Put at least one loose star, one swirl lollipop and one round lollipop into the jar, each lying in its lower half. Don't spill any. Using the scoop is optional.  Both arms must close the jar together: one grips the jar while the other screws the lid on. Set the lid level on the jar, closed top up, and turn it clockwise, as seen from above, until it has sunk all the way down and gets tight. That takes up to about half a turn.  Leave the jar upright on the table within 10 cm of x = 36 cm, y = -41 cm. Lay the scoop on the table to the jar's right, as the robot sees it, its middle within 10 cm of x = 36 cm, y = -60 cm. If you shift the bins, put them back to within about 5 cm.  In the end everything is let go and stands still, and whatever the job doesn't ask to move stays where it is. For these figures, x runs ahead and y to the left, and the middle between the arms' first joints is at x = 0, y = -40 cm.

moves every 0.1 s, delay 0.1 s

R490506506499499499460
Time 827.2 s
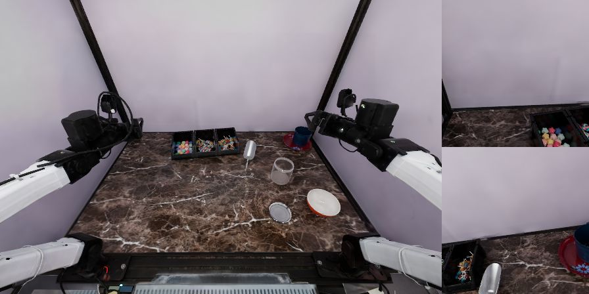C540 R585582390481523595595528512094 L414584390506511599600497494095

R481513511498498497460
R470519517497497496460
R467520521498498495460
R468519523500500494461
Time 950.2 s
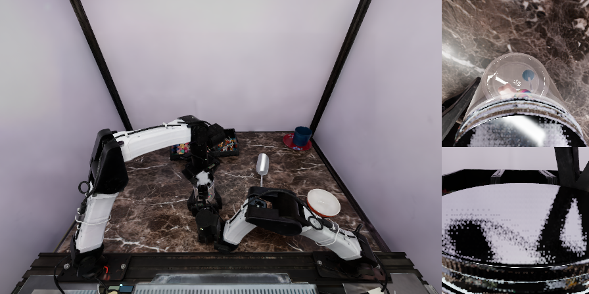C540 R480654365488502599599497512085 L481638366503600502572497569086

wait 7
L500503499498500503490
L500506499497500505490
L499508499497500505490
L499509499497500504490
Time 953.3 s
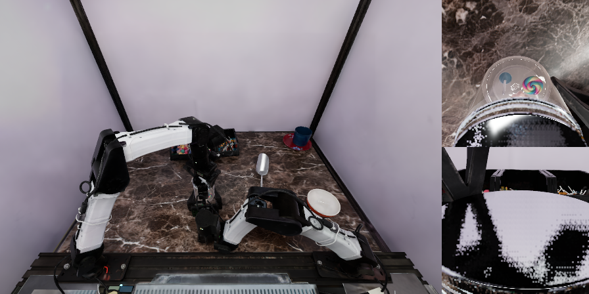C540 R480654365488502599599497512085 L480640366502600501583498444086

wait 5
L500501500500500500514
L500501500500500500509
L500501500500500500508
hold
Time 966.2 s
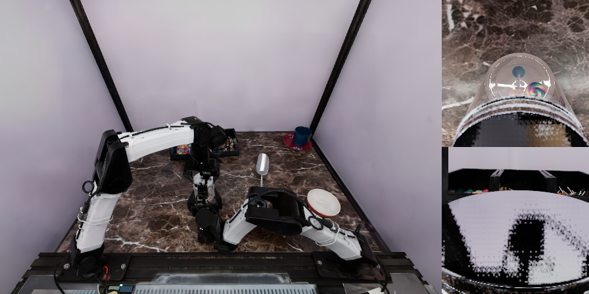C540 R480654365489502599599496511085 L480640365500600500600500496086

L500501500500508500490
L500500500500507500490
L500500500500506500490
L500500500500505500490
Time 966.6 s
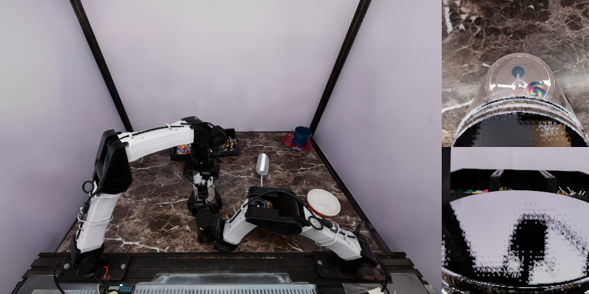C540 R480654365489502599599496511085 L480640365500600500600500493086

L500500500500505500514
L500500500500504500510
L500500500500504500509
hold
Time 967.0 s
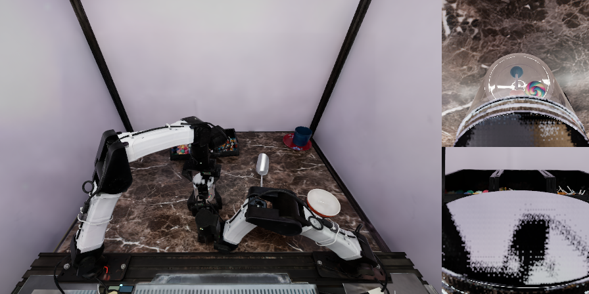C540 R480654365489502599599498511085 L480640365500600500599500488094

hold
hold
L500491500500495499500
L501481500501493498500
L501470500502491497500
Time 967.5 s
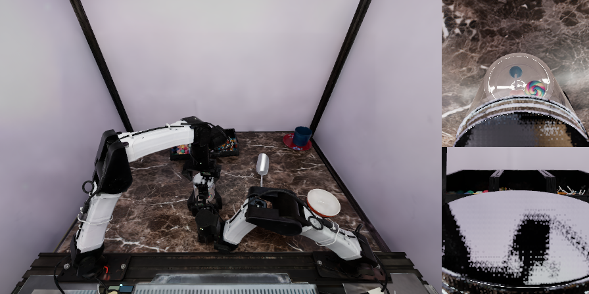C540 R480654365489502599599498511085 L480640365500600500599500487094

L501461500503489496500
L493456493504490495500
L483455485504492494500
L479458482505493494500
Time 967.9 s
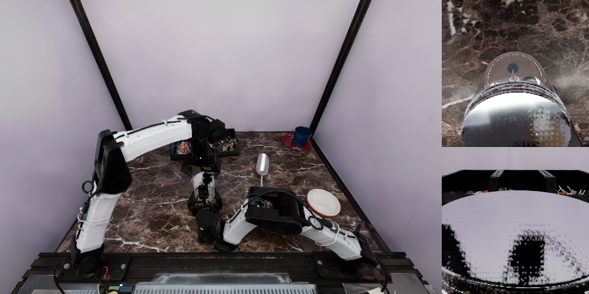C540 R480654365489502599599498511085 L480633366502600502600498493094

R501494502 L475454479506495492500
R503487504 L475455479507496490500
R504485504 L478465482506496492500
R511484513 L482469484506497492500
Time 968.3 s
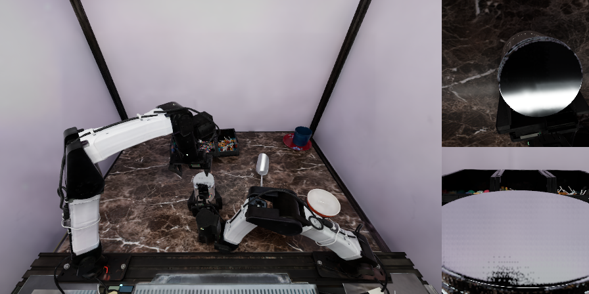C540 R481654365488502599599497512085 L471621358508600506600493495094

R516482521 L485470487506496492500
R521483528 L491479492505497494500
R523484532 L495485495504497495500
R516490524501499504490 L500490499503497496500
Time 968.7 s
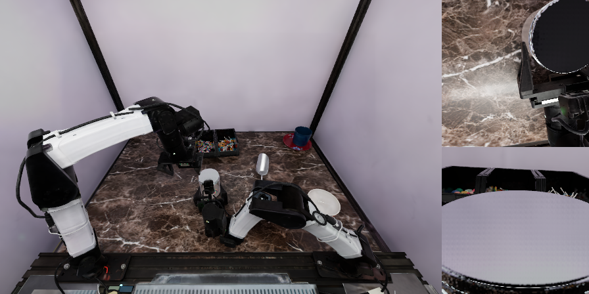C540 R487654371489503599599494511085 L468615355512599510599488495094

R508495515502499505490 L500494500502497497500
R500500505502498504490 L501493501502497497500
R496504500502498504490 L501493501502497497500
R496505499501498503490 L501493501502497497500
